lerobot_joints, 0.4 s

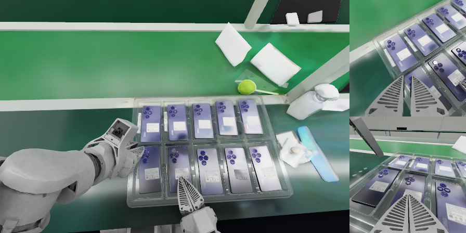R joints -116 -34 -4 -141 34 -41 -15, 476 -151 27, 82 25 -52, 29 -96 0, 0. L joints -33 17 135 -94 -142 28 23, 585 -6 96, 35 -20 -91, -56 -83 -3, 17. Camera 460 -100 611, 41 -6 -91, -6 -100 5
{"right_j1.pos": -116.4, "right_j2.pos": -34.2, "right_j3.pos": -4.0, "right_j4.pos": -140.7, "right_j5.pos": 34.3, "right_j6.pos": -41.5, "right_j7.pos": -15.1, "right_grip.pos": 0, "left_j1.pos": -33.0, "left_j2.pos": 17.5, "left_j3.pos": 135.2, "left_j4.pos": -93.9, "left_j5.pos": -142.1, "left_j6.pos": 28.3, "left_j7.pos": 22.7, "left_grip.pos": 14}

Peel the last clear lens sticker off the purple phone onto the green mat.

{"right_j1.pos": -116.4, "right_j2.pos": -34.2, "right_j3.pos": -4.0, "right_j4.pos": -140.7, "right_j5.pos": 34.3, "right_j6.pos": -41.7, "right_j7.pos": -15.2, "right_grip.pos": 0, "left_j1.pos": -20.2, "left_j2.pos": -1.3, "left_j3.pos": 130.3, "left_j4.pos": -72.0, "left_j5.pos": -146.8, "left_j6.pos": 29.8, "left_j7.pos": 24.8, "left_grip.pos": 15}
